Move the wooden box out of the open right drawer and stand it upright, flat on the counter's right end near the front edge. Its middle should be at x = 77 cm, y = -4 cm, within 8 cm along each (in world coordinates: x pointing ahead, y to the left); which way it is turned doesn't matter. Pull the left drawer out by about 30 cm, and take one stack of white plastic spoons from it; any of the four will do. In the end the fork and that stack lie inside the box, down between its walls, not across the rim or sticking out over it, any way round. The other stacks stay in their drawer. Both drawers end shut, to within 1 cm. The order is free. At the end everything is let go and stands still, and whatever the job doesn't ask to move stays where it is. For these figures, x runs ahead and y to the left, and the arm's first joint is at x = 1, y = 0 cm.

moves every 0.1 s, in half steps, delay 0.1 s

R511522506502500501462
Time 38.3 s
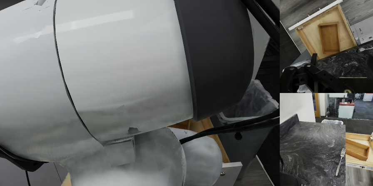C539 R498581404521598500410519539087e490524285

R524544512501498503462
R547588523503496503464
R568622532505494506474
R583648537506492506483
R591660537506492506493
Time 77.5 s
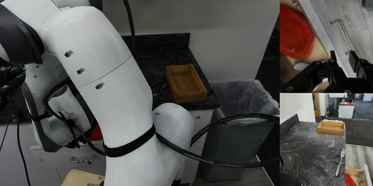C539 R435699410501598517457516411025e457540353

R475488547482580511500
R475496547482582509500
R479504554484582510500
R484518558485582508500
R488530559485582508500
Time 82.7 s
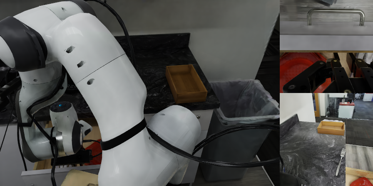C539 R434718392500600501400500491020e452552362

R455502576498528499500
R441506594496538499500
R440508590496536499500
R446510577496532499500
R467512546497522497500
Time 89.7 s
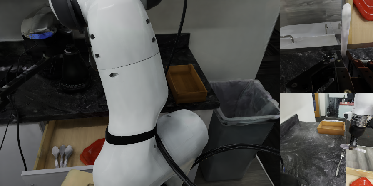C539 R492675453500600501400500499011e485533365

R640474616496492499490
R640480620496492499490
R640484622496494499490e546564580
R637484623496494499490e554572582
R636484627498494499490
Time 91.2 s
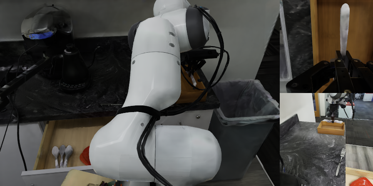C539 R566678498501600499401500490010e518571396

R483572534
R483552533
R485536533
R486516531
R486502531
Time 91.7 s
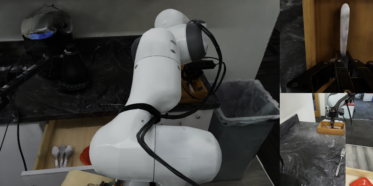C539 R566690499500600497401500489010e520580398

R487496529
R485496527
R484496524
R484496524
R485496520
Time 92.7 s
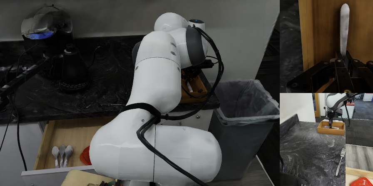C539 R564690503500600501401500488010e520584399

R500498494
R499498496
R501496496
R501496498
R503496499
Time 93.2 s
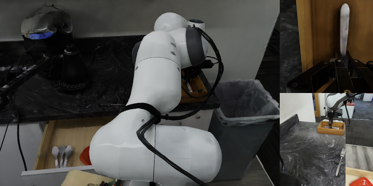C539 R564690503500600500401500489010e520584399

R501498498
hold
hold
hold
R501500498500500500514
R501498498500500500512
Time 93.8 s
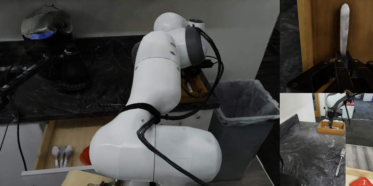C539 R564690503500600500401500489010e520584399

R501498498500500500512
hold
R499474497
R499448497
R497408497
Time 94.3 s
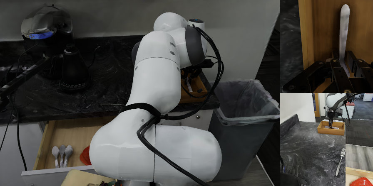C539 R564689503501600500401501489022e520583398

R494376494
R479380479499500502508
R467400464497502501507
R440440437496500501506
R417474417
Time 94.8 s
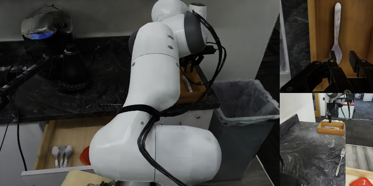C539 R561669503500600501401500489029e515570395

R389500393
R369512379
R356514364e431362419
R351512356e440366410
R350506352
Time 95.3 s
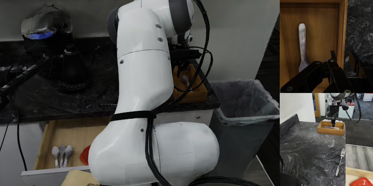C539 R539672487501600498401500490029e503553388

R349502354504498501500
R351500356
R351500360
R354502364
R356502366506498500500
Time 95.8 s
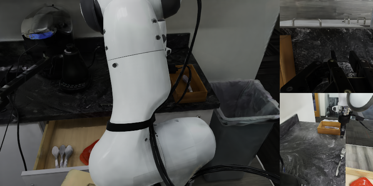C539 R510676464500600497400500491029e493539375

R360502367506498500500
R363502370506498500500
R365502371506498500500
R366504374506496500500
R368504372508496501500
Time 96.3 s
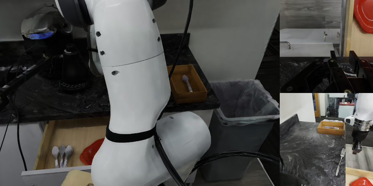C539 R485680443500600496400500491029e486532365

R370506373508496501500
R374508374508498501500
R374508374508498502500e489478450
R376510375508498502500e485482455
R379512373508498502500
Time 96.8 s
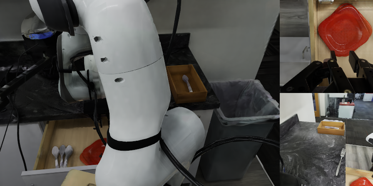C539 R460685418501600497400501491029e479528355

R381512374506498502500
R378514375505496504500
R375516377507496504500
R375520378507498504500
R379526380506498502500
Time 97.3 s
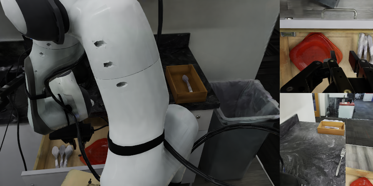C539 R437689393501600497400501491029e471528348

R378530382
R394538404
R404546426505500504500
R429568461505500504500
R446588485507500504500
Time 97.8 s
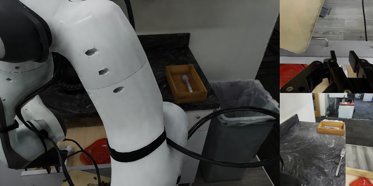C539 R417696369502600498400502490029e459534340

R463608505507500504500
R472622514507500504500
R476606524505500504500
R476586530505500506500
R474556536503500505500
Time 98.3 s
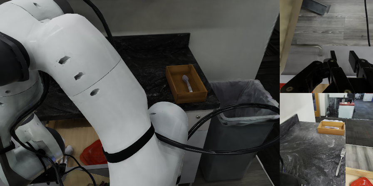C539 R415713371503600501400503491029e447546344

R472532535502498507500
R471516537502496507500
R474506536502494507500
R477504539503494505500
R479504548505494506500
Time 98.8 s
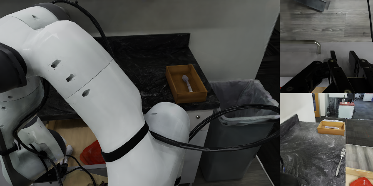C539 R414717375502600502400502493029e444551347

R481506574508494507500
R486506598513494506500
R490506631517494505500
R497508656523494507500
R504508678527494507500
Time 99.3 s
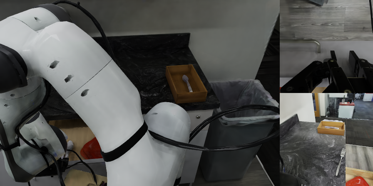C539 R413717386501600507400502493029e444554350

R510510688530494505500
R508512693540494506500
R504512692548494507500
R501514689554492507500
R497516682557492505500
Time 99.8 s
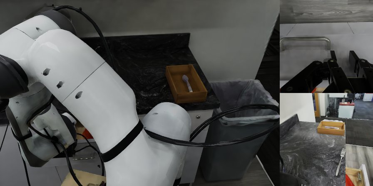C539 R417717417499596528400500494029e441562354

R492516665553492504500
R488516651551494506500
R482514622536494505500
R481512601524494503500
R478510581513496504500
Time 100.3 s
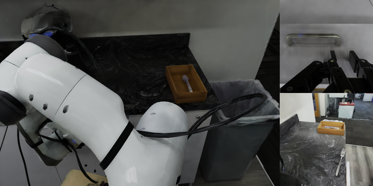C539 R418719441497586551400501492029e435576354

R478506571509496505500
R479504552505496504500
R482504536503496503500
R484504524
R484504516
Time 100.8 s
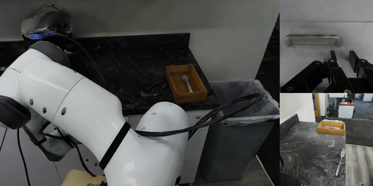C539 R417719448496585553400500493029e435580356

R486504512
R486504512
R488504511
R490504512
R491504510
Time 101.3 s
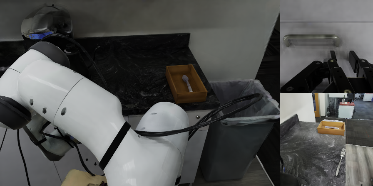C539 R416719449496584553400500492029e435581356

R493502508
R496500507
R498500508
R498500508
R509492486496494499500
R520486464493490496500
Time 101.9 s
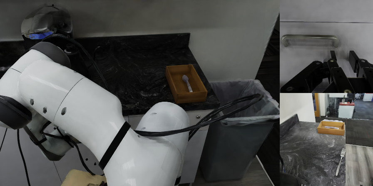C539 R416720449495585553400501490029e436580357

R539472429486484491500
R557458394480480490500
R565430382477472486500
R567408383475468486500
R569372402474456481500
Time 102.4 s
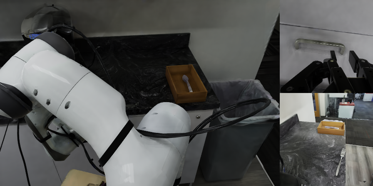C539 R423716440496589546403508477029e441570359

R573346416471446478500
R581330429468438475500
R589320438467436473500
R597336453468436475500
R598358464471438480500
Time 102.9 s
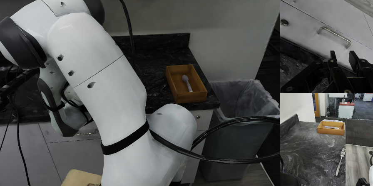C539 R434694438497594533418516445029e459546361

R600398488471436485500
R576438486480452491500
R580462506480448491500
R586484527476440490500
R594490553472430489500
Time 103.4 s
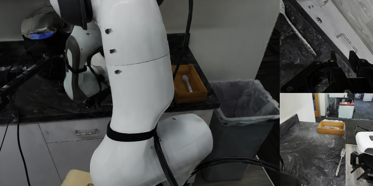C539 R454677445497598518448514416029e488531365

R598492573472430489500
R590498581473432492500
R558524561477444495500
R528546543480458498500
R499568516485474501500
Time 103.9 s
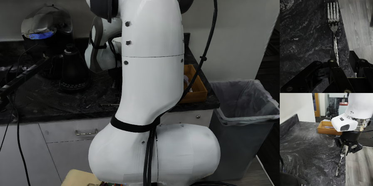C539 R476673461501600506482506402029e500534371

R481580500489484503500
R473564487491492503500
R474542483493494502500
R474522483
R476510482
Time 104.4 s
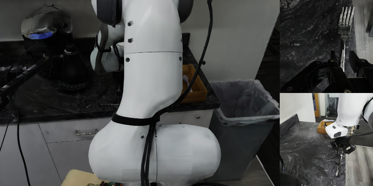C539 R477683465501600501490501401029e501541379

R477506480
R476508478
R480508477
R488508479
R495506484
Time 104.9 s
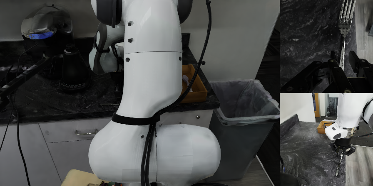C539 R474683464500600500492500400029e501541379

R499502489
R502500494
R503498499
R502496501
R502496501
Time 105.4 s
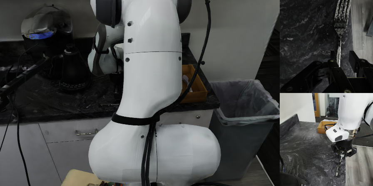C539 R474684463500600499492499400029e500541379

R502496501
R502496501
R502496501
R500496500
R500496500
R498496499
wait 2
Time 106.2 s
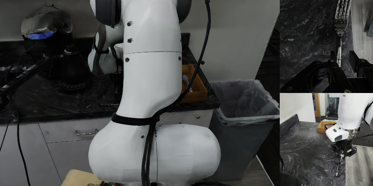C539 R474684463500600500491500400029e500541379

hold
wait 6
R499516502502504501500
R497534501502510501500
R497544501502508501500
R496552505
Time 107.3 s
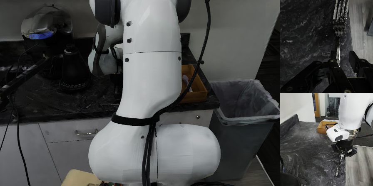C539 R475685462501600500488500401029e500541379

R496552507
R494550511
R496540513
R495528515
R495520517
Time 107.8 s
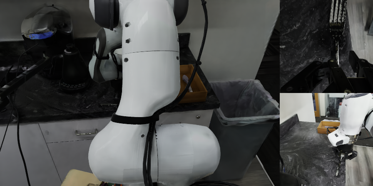C539 R475691460500600499487500401029e499544381

R495516517
R495516517
R495516517
R495516515500500500470
R496514513500500500470
R499510510500500500473
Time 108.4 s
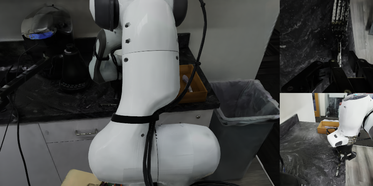C539 R474692462500600500487500401022e499545382

R501504504500500500482
R502500501500500500491
R503498497500500500493
R503498497500498500493
R503498497500500500493
R503498497
R503498497
R501498496
R501498496
R501498496
R501498496
R501498496
R501498496
R501498496
R501498496
R501498496
R501498496
R501498496
R501498496
R501498496
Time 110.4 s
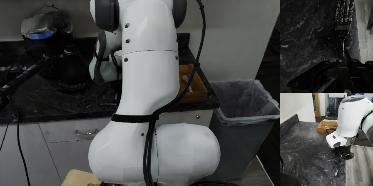C539 R474693463500600500487500401007e499546383

R501498496
hold
hold
hold
hold
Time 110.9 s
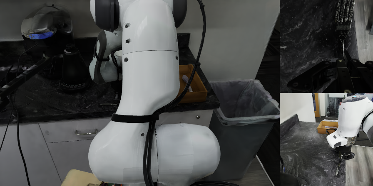C539 R474693462500600500487500401007e499545382

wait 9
R499474502500508500493
R499448502500518500493
R510408503498532499493
R520378502496542499493
R542374507496546501493
R563384512496548501493
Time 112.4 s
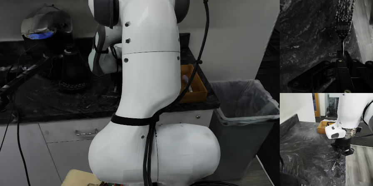C539 R476681466500600502472502404007e500541379

R595418524496552501493
R619448536493556502493
R637478552493562502493
R646494569494564505493
R647502580494566505493
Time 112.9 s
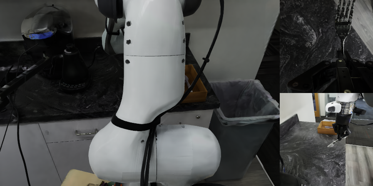C539 R501665473502600502437503423007e505535373

R646510590494566505493
R644516596494566505493
R641518599496566505493e549588576
R640520601496566505493e553598578
R642520602496566507493
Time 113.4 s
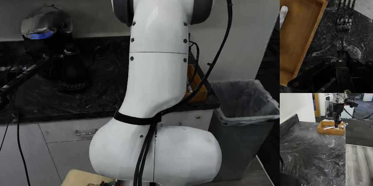C539 R533663486503600502410503457007e513543380

R623528596496560507493
R604538590496552507493
R571566575496534505493
R545588563496520505493
R517608547496510505493
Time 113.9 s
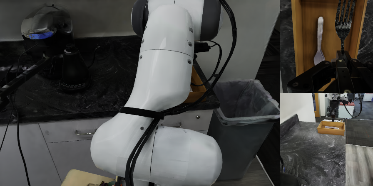C539 R554665496502600501401502486007e521555388

R499620535496504505493
R491612529
R487598527
R489578528
R488564525
